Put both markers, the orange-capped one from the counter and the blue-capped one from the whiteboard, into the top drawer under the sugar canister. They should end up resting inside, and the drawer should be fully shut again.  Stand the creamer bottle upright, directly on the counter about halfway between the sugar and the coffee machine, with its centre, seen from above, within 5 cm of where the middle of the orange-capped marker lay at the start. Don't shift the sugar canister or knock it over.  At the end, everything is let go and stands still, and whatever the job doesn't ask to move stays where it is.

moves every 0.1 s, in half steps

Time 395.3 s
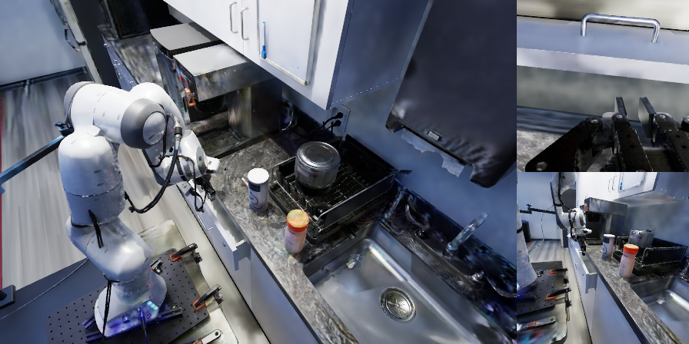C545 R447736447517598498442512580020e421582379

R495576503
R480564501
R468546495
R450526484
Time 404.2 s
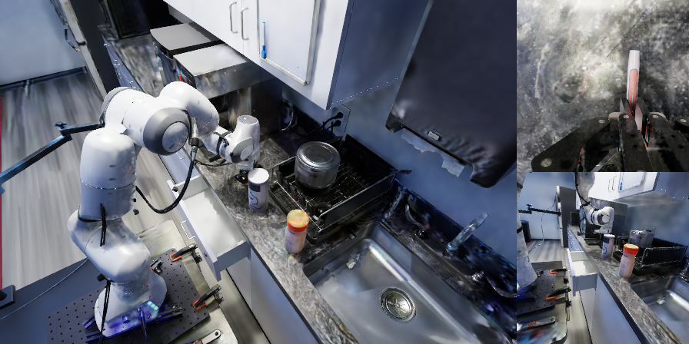C545 R488729458500600500584500555009e433590384

R493420491498498500490
R469410477498488500490
R443406463498478500490
R437424460500476500490
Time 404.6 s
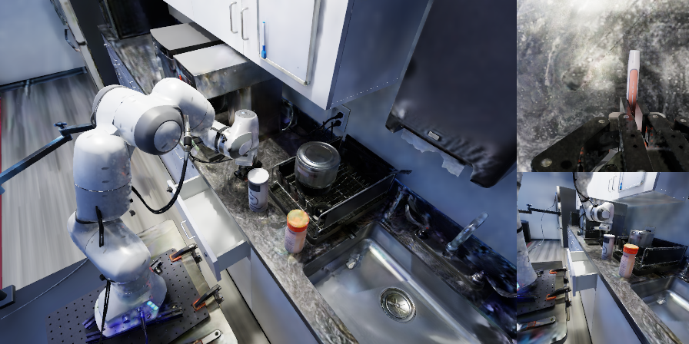C545 R487721457501600500581499559009e430586380

R419450449500470502490
R410468441498466502490
R404480439500462502490
R402484438500460500490
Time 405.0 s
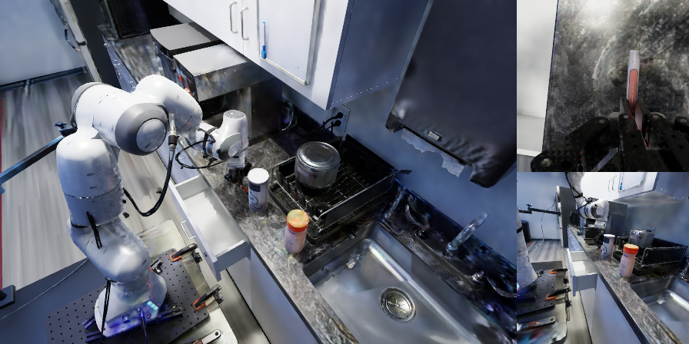C545 R476720450500600499571501570010e424581374

R400484440502458500490
R404482441502458498490
R404480441504458499490
R406480439504458499490
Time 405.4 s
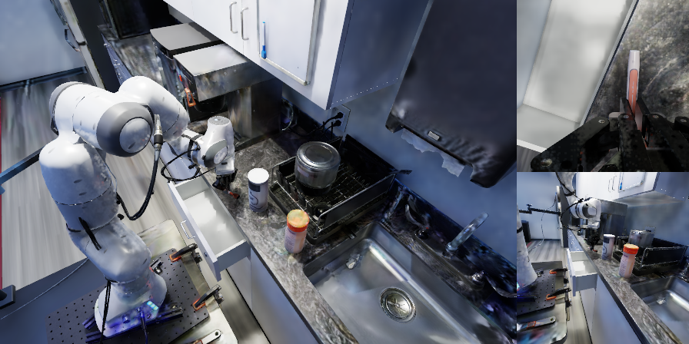C545 R464721442499600498556502583010e418578369

R412480442504462499490
R432478455504470499490
R441478462504474499490
R448480470504478499490
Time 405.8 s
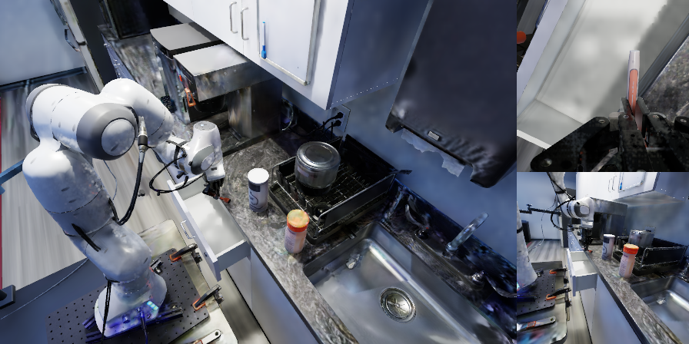C545 R454721435500600498544502590010e412575363

R452482472504480501490
R457482477504482501490
R463482480504484501490
R466482485506486501490
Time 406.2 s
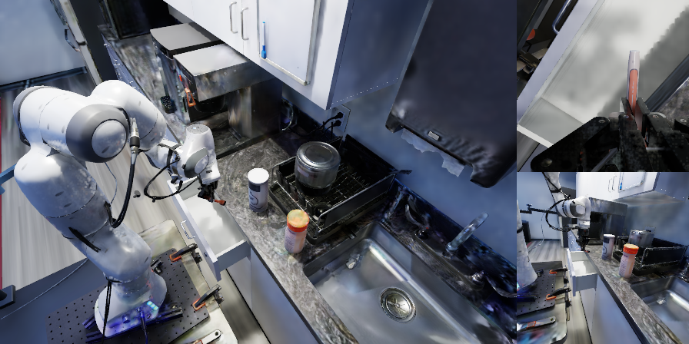C545 R450721432501600498537502593010e410574360

R470482487506488501490
R469482489504490501490
R471482489504490501490
R471482491504490501490
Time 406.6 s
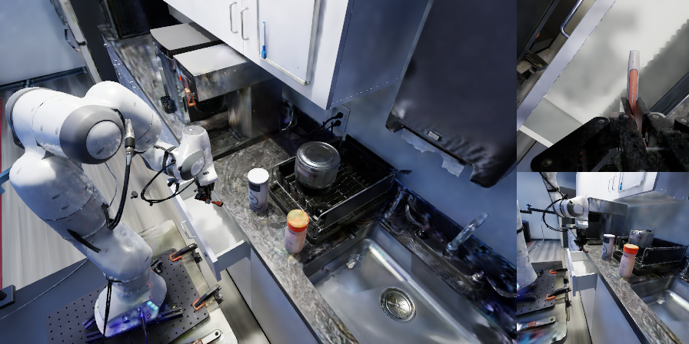C545 R447721430501600498532502595010e408574358

R477482494504492501490
R482482497504496501490
R486482500506496501490
R490484500
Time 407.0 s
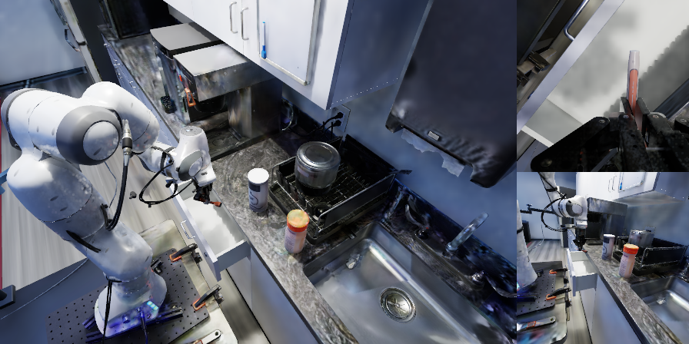C545 R446721430501600498531502595010e407574357

R490484500
R490484500
R490484500
R492488501
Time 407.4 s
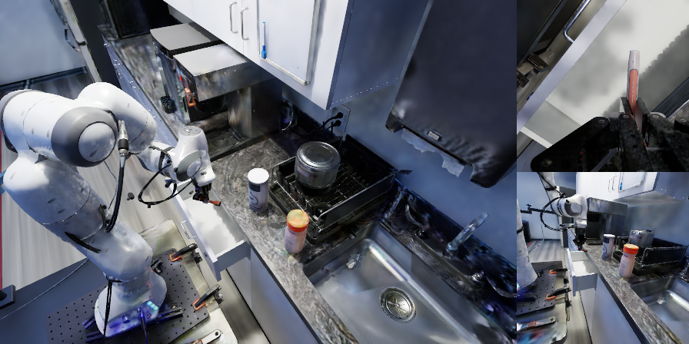C545 R445720430501600500530500595010e406573355

R494492499
hold
hold
hold
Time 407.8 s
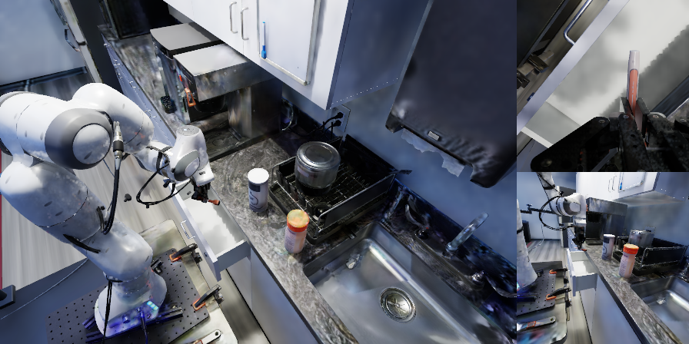C545 R444719430501600501529499596010e405573354

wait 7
R502502502
R502502502
R503502505
R503500505
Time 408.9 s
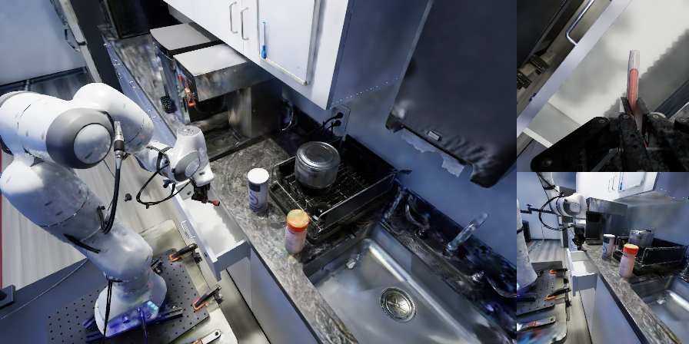C545 R444719429500600500529500596010e405573354

R503500505
hold
hold
hold
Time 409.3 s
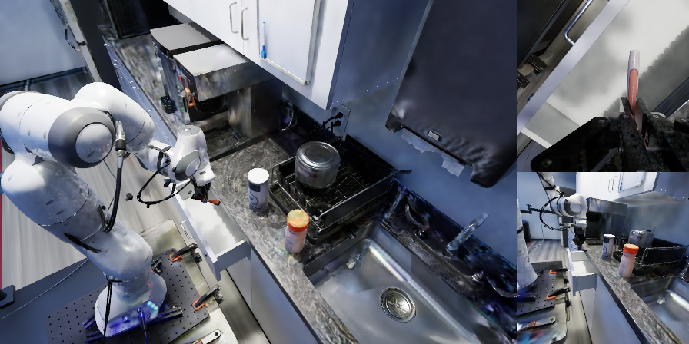C545 R444719430500600500529500596010e406573355

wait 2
R504528499
R506558501
R508560503
R508580503
R508592503
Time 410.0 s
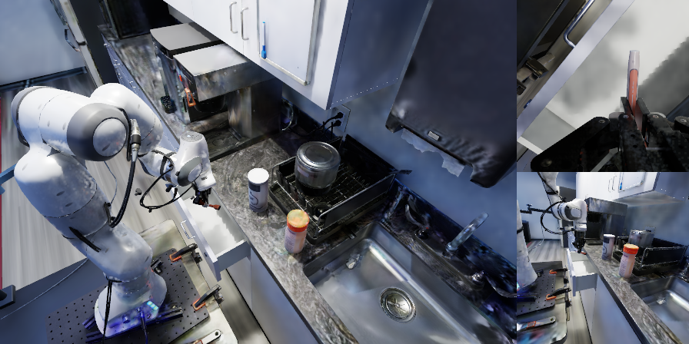C545 R444727429499600499529501596010e410575362

R507574505
R505582507
R507586507
R507570507
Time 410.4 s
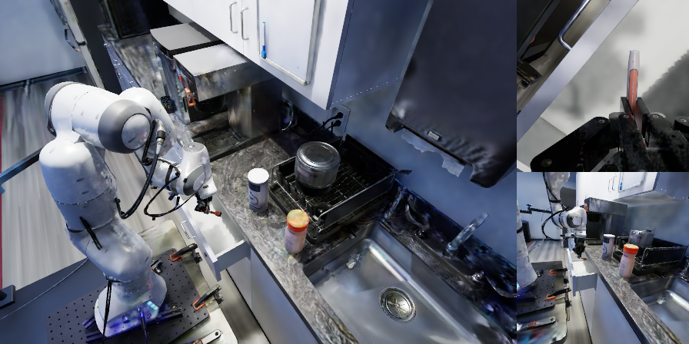C545 R444738429500600499529501596010e418579372

R507580507502488498490
R504588511502474498490
R502572512502474498490
R500582512504466499490
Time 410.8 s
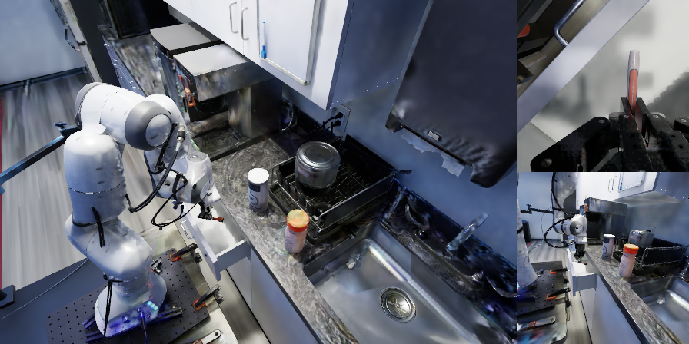C545 R445749429499600498521502598010e425585382

R502588512504460499490
R502572510504466499490
R500576510504476499490
R500578512504486499490
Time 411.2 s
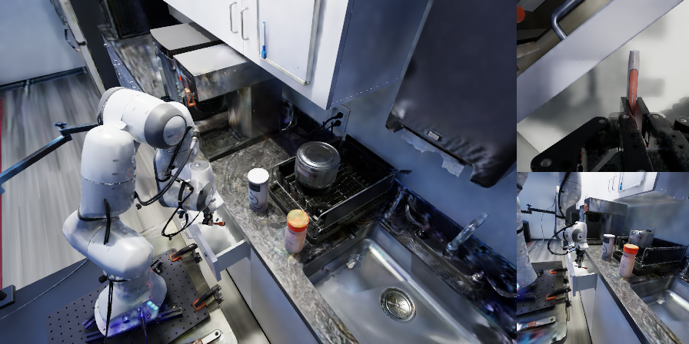C545 R445760429499600498508502600010e430593391

R500578512504490499490
R498576510504492499490
R500566510504494499490
R501556508505494497490
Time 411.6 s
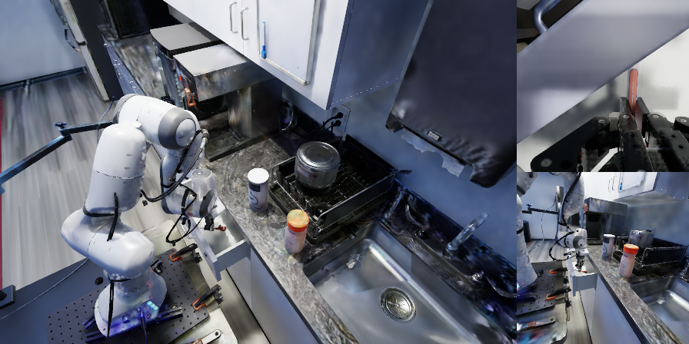C545 R445770429499600498506502600010e432601400

R501538508505494497490
R500526510505496497490
R498512510505496497490
R498504510507496497490
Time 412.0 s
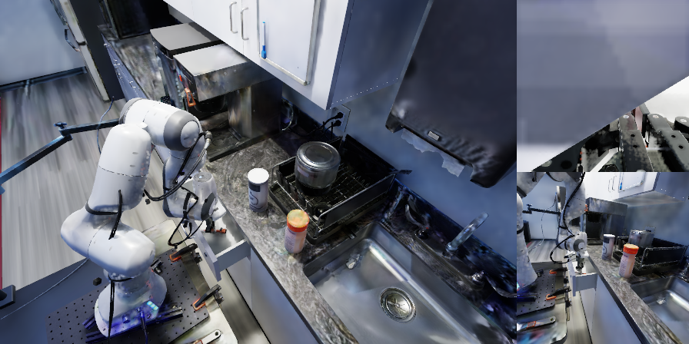C545 R446774429499600497505503600010e433606403

R499498508507498497514
R497498506506498499514
R495456503504482499514
R495416503504468499506
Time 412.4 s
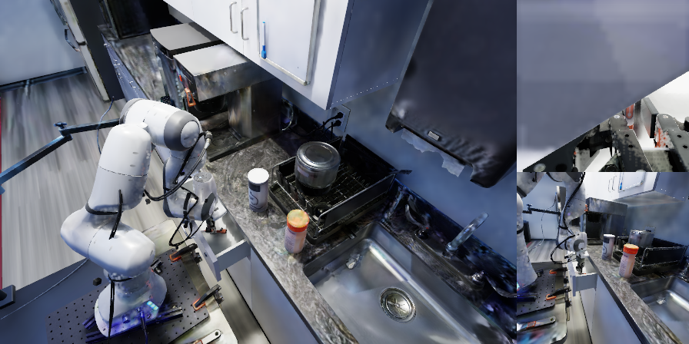C545 R446774430500600499502501600024e433605402

R494378499504456499500
R491348491502450500500
R489324482500454500500
R490358476500468500500
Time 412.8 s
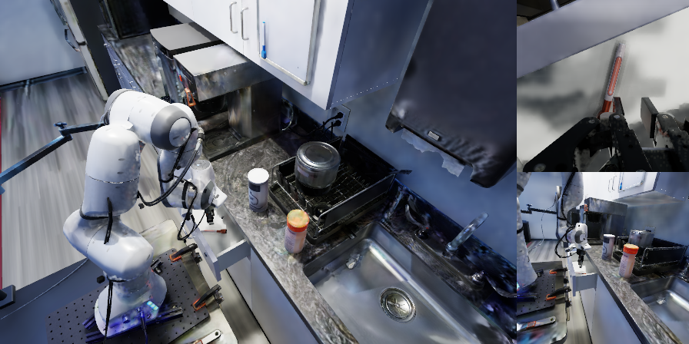C545 R445758434499600500481500598023e430593390

R493352469500472498500
R494350463500472498500
R496336463498470498500
R516330450499470496500
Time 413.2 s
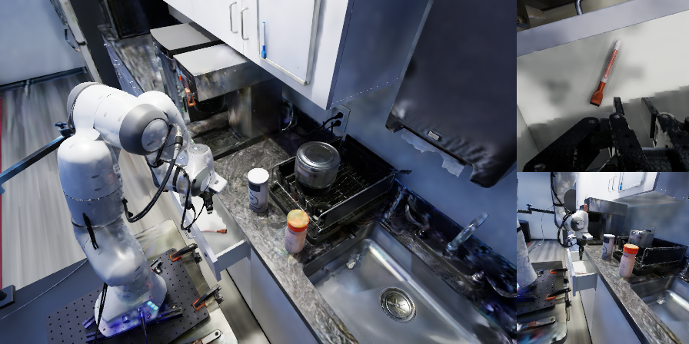C545 R445738433497600501469498595023e422580372

R532330438497470493500
R553340421499470494500
R568352411499472494500
R584364404499476494500
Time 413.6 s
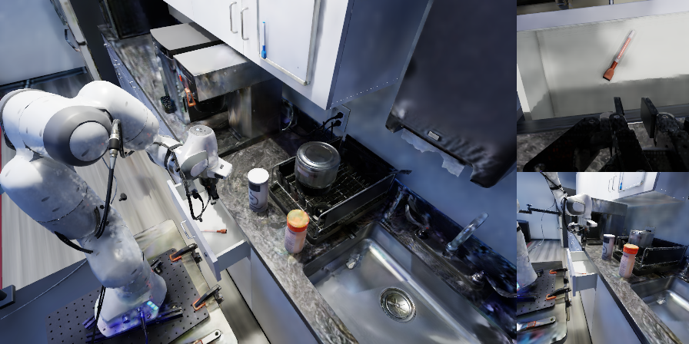C545 R453716427498600500455499589023e403573355

R590374403501478496500
R596386404501480496500
R599396408500482498500
R596414418500486498518
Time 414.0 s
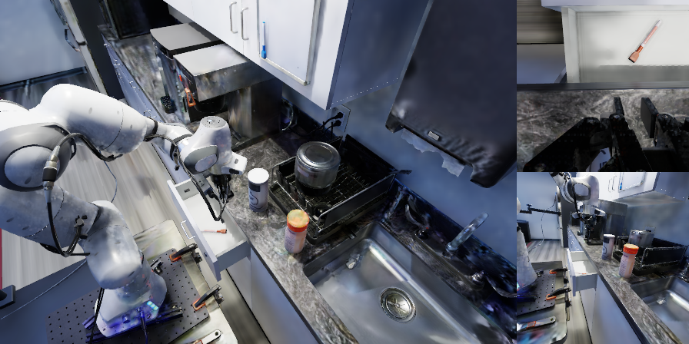C545 R468699414499600501447499585024e393573344

R590432427498490498518
R583446434496492497516
R561462449496492497506
R560468451496494499515
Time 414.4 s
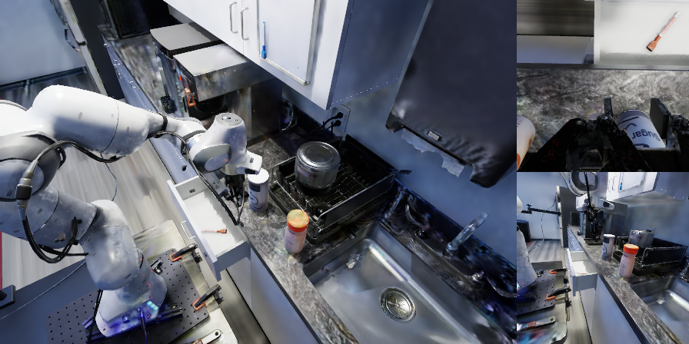C545 R479692407500600502445498583041e392573342

R567470448496496499515
R578470441494496499515
R571476448494498499508
R573478449494498499515
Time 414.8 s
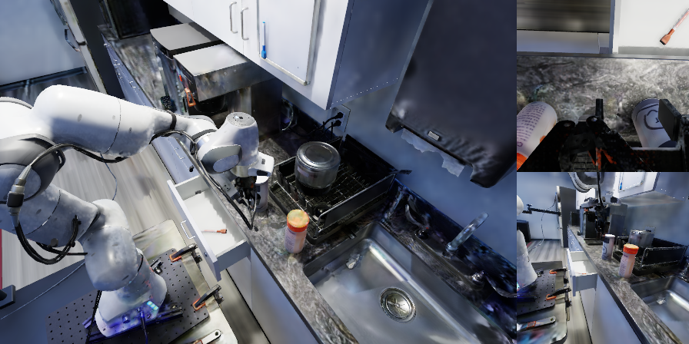C545 R488687400500600502444498583058e394573342

R577480449496498501515
R584476444496498501513
R572480451
R575482447494498501515
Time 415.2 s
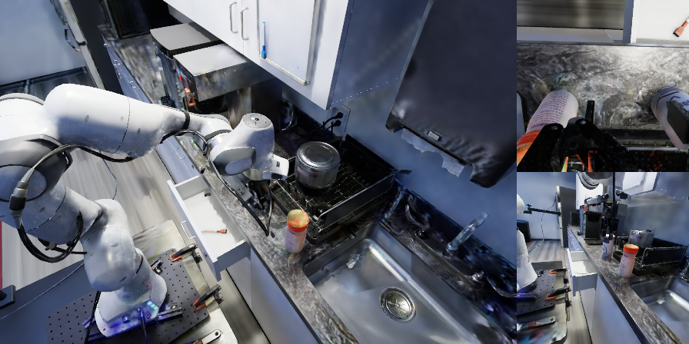C545 R498684394500600503444498583073e398573343

R577482447494496501515
R582482444494496499513
R573484449
R566492452
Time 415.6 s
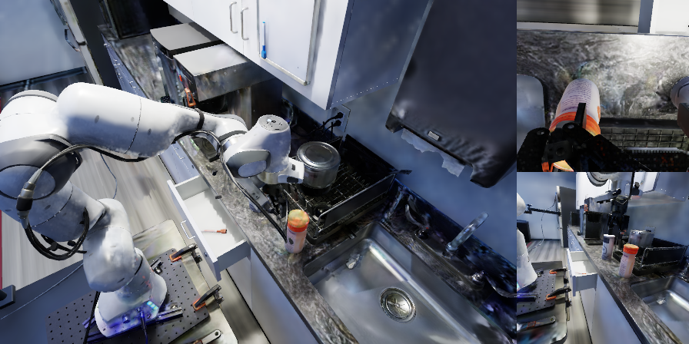C545 R508682388501600502444499583087e403573345

R557496456494498501500
R551500459494498501500
R544500462494498501500
R538500465
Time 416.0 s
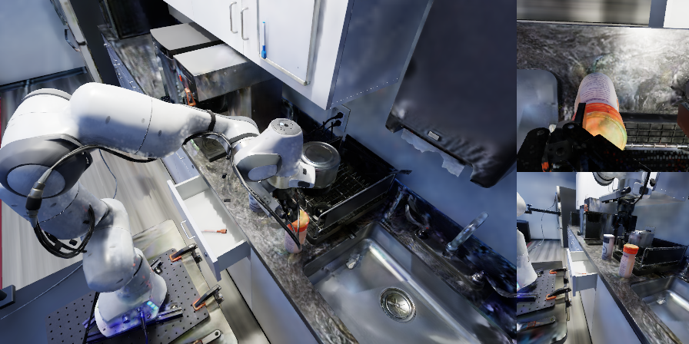C545 R515681383501600502444499583087e407573346

R531500468
R529500472
R526498474
R524498473
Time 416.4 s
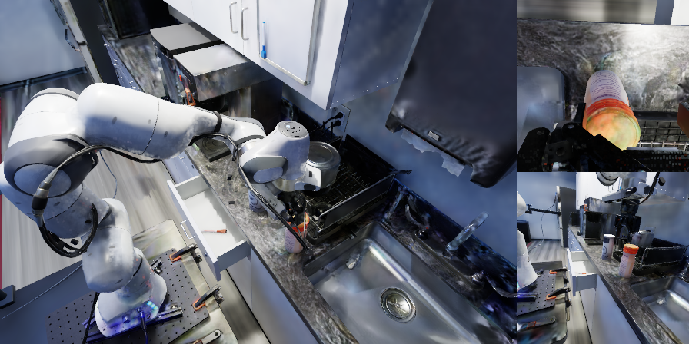C545 R517682381501600502444499583087e410573346

R524498473
R520498475
R515500480
R511500483
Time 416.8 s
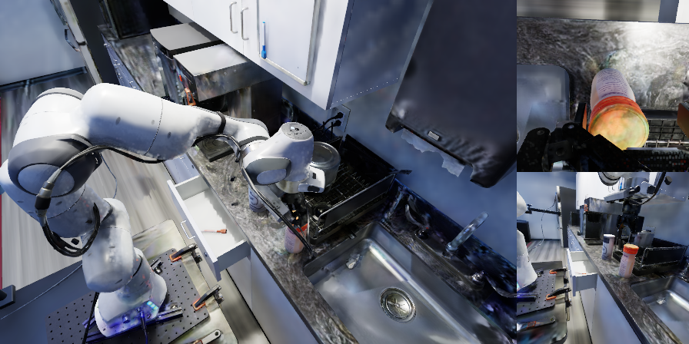C545 R520682380500600502444499583087e411573347

R508498485
R506498485
R506498485
R506498487
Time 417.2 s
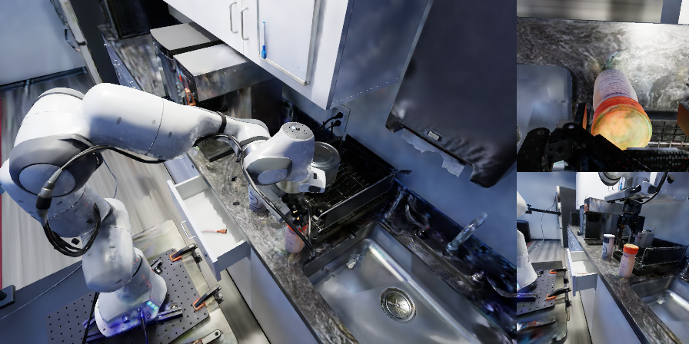C545 R520682379500600500443500582087e412573347

R504500490
R503500496
hold
hold
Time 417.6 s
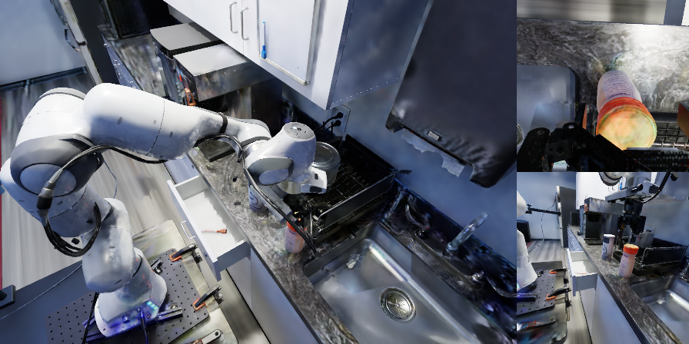C545 R521682378500600499443501582087e413573347

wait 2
R503522505
R507544507
R516560513
R527570520
R536566528
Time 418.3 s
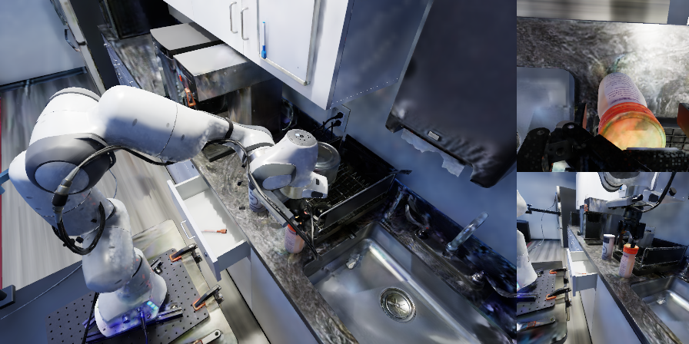C545 R522689378499600498443501582087e417574349

R543558537
R546542542
R546530546
R540518543505502497500
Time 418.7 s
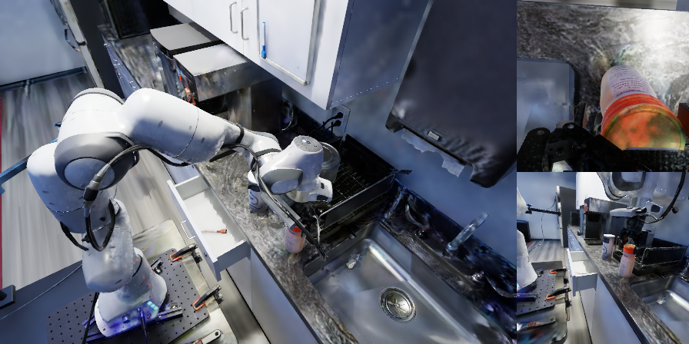C545 R527695381499600497442502582087e424576352

R534510540507502497500
R525506532507504497500
R516502527507504497500
R508502524507504497460
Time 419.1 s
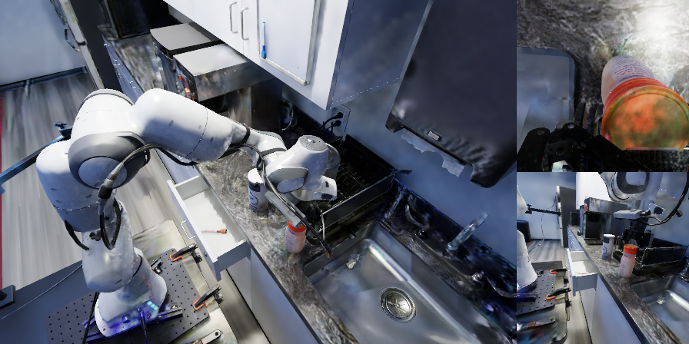C545 R531696383499600497442502582086e428577354

R505502523507504497460
R503502521507504497460
R501502518504504499460
R501504516504502499460
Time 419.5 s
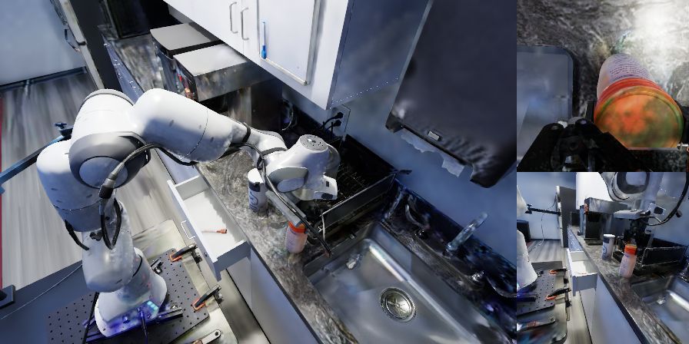C545 R531696384499600498443501582071e428577354

R500504514504502499460
R498482512502502498460
R493458505
R492436499
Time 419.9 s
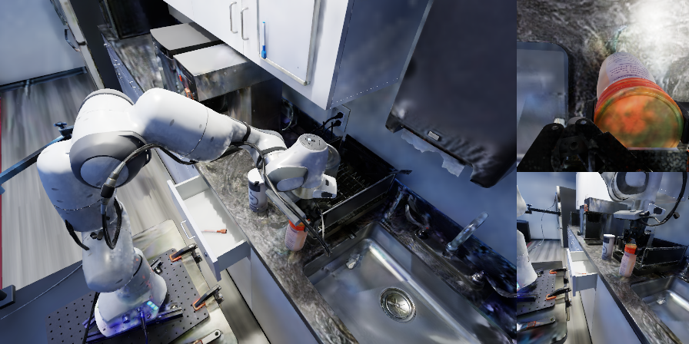C545 R531695386500600500443500582071e428577354

R491414495
R487420490
R488434488
R486456488
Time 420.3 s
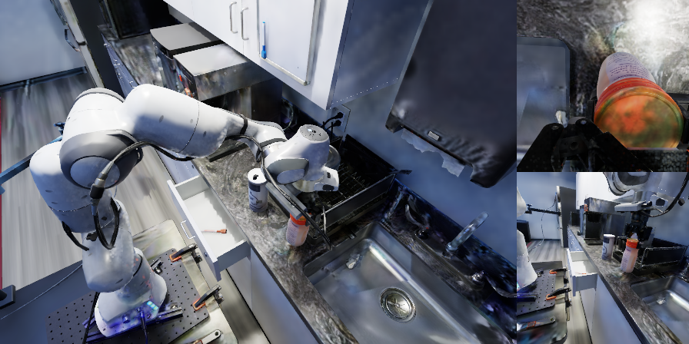C545 R532688386501600501443500582071e425576353

R486470488
R488476488
R488476488
R492476489
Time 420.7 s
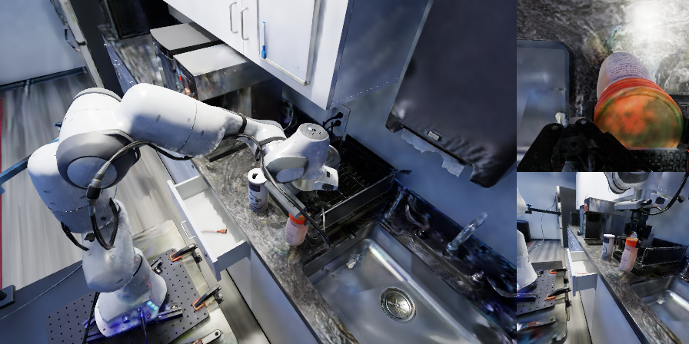C545 R530687386500600501443499582071e424576353

R496480489
R500488490
R502496490
R503502492
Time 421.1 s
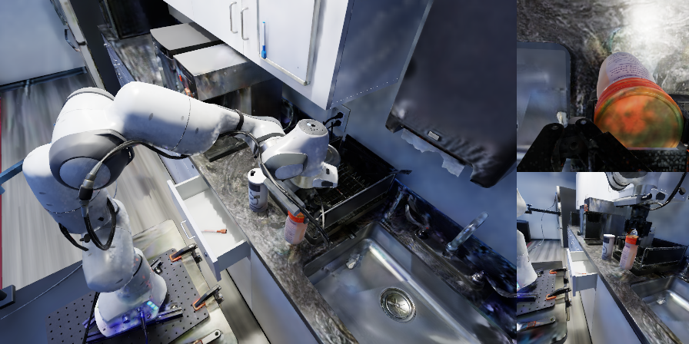C545 R530684385500600500443500582071e422575352

R503506492
R503506494
R503506496
R502506500
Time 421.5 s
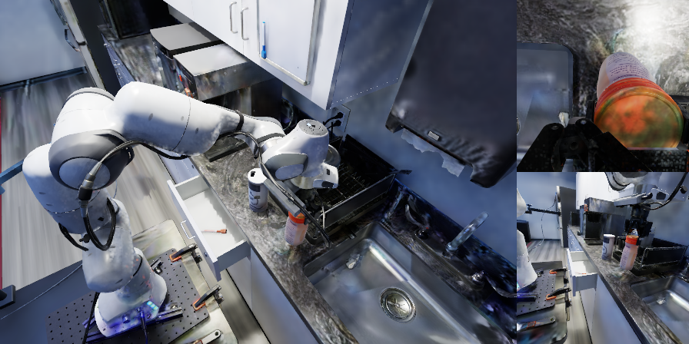C545 R530684384500600500443500583071e422575352

R500506500
R502506502
R502504502
hold
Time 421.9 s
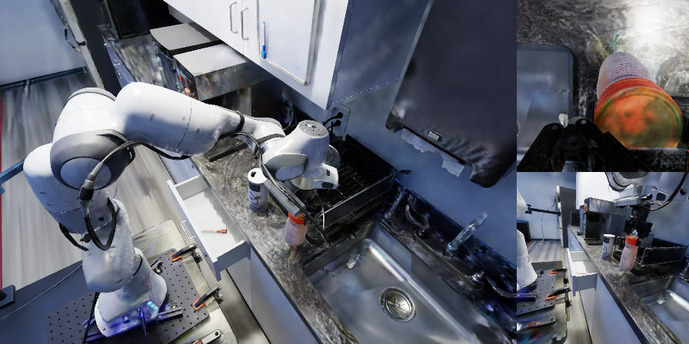C545 R530685384500600499444500583071e422575352

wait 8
R475498514
R447500528
R421500540
R400498545
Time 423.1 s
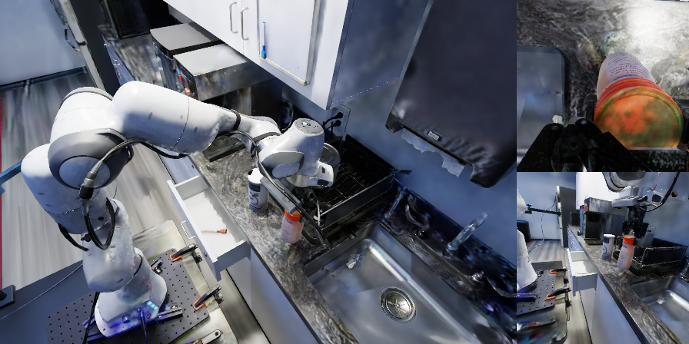C545 R525685388499600499443500582071e420575352

R390496544
R387494537
R386494533
R388496531
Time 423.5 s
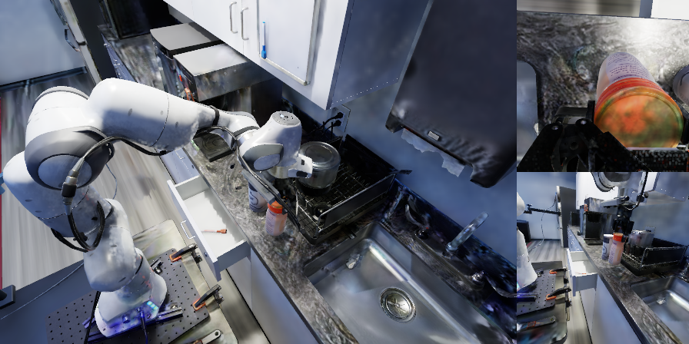C545 R512685396499600499443500582071e412573350

R388498531
R390498533
R392500534
R391500536
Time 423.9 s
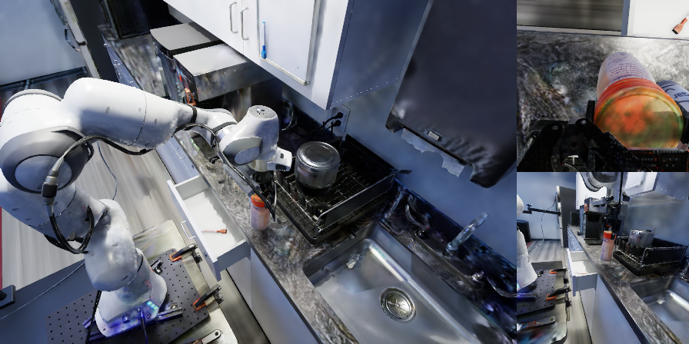C545 R498685402499600498442501582071e403573347

R393500538
R393500540
R394498542
R401498551506502499490
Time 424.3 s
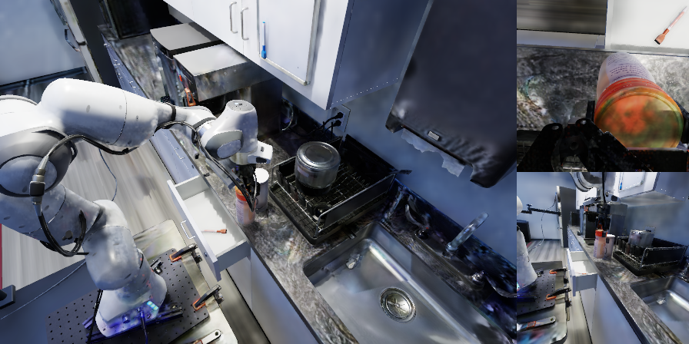C545 R485685409500600498442502581071e396573344

R408500559
R415500564
R430502572
R443502580
